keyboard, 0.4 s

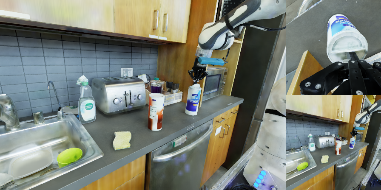R 339 163 867, -7 99 15, -99 -5 -14, 0. Camera 494, 1 28 96, 100 -4 0

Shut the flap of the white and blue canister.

> d1 f11 s3 x1
